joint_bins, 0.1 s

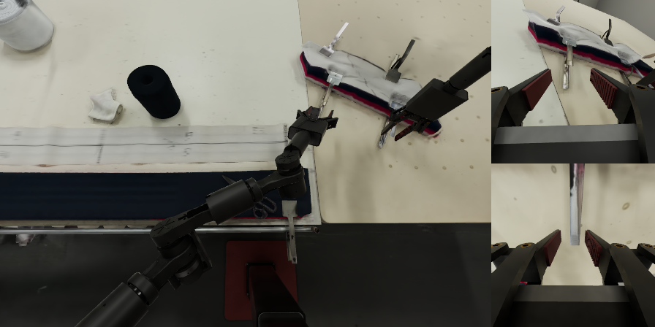R joints -40 52 90 -48 46 112 31, 591 -427 69, -16 8 -98, -46 -89 1, 43. L joints 24 110 -52 -40 6 40 -69, 671 -167 92, 69 -51 -52, -41 -86 30, 67. Camera 281 125 742, 29 -2 -96, -1 -100 2

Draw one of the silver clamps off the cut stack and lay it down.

128 128 128 128 128 128 128 131 126 129 128 132 127 126 126 203
